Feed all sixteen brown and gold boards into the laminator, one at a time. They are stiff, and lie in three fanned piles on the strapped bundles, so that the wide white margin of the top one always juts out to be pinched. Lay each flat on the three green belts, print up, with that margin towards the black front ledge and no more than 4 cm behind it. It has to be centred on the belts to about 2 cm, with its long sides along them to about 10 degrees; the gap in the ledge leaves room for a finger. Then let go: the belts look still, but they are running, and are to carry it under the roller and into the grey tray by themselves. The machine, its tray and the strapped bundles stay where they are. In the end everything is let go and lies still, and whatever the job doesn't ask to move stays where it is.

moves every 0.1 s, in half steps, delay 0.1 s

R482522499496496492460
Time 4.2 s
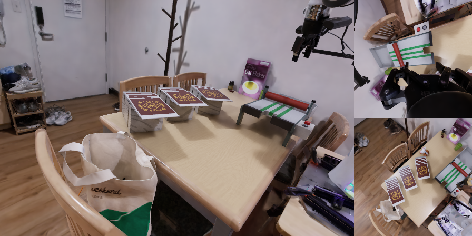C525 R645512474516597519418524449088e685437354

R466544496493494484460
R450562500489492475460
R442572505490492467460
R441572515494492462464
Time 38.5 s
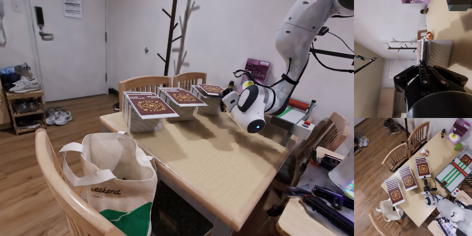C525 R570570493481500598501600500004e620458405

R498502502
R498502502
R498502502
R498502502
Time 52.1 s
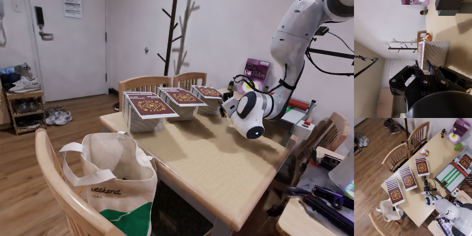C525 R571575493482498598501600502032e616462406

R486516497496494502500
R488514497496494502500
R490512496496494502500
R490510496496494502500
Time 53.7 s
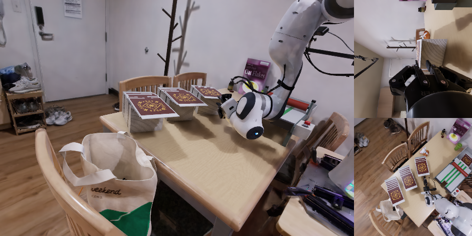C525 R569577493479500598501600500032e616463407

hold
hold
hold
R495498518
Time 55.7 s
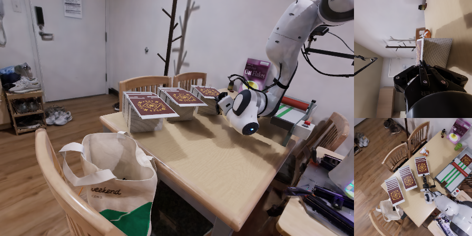C525 R567577501478500598501600500004e616465410

R502496498
R502496498
R502496498
R502496498
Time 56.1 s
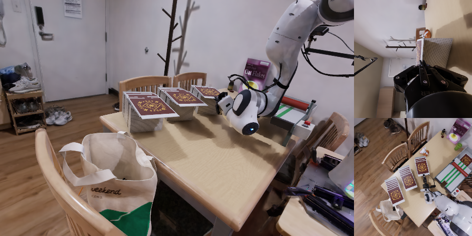C525 R567577501478500598501600500004e616465410

R502498498
hold
hold
R502490498
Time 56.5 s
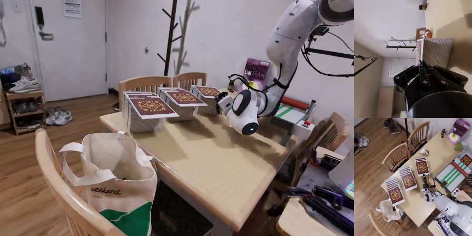C525 R567577501478500598501600501004e616465410

R502480498
R504466490
R505452482
R507456482
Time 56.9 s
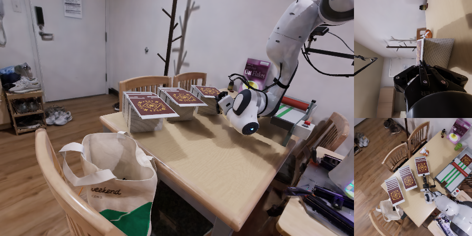C525 R567575501478499598501600501004e617464409

R505466482
R505478486
R504488490
R504492492
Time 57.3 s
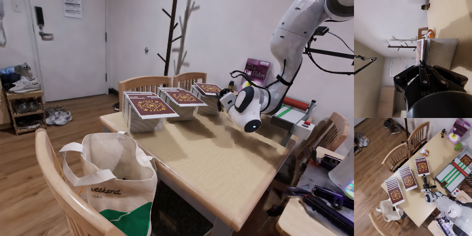C525 R568572500478498598501600502004e618461408

R502492492
R502492494
R500494496
hold
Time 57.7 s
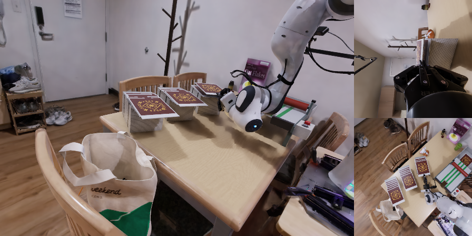C525 R568571499478498597501600502004e619460407

hold
R502504500
R502504502
R502504502
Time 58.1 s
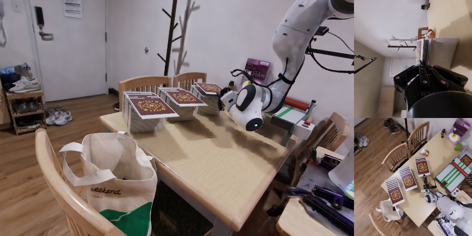C525 R568570499478499597501600501004e619460407

hold
hold
hold
hold
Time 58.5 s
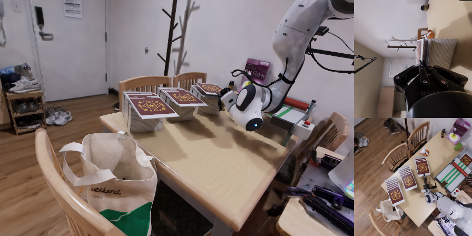C525 R568571499478500598501600501004e619460407

hold
hold
hold
hold
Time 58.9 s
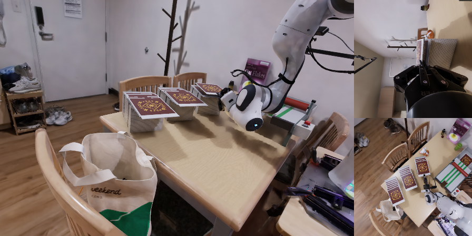C525 R568571499478500598501600500004e619460407

hold
hold
hold
hold
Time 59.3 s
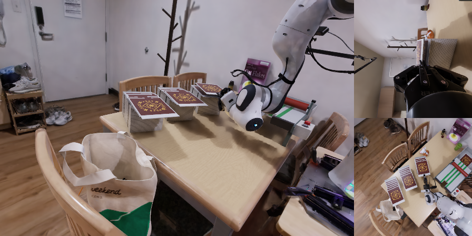C525 R568571499478500598501600501004e619460407

hold
hold
hold
hold
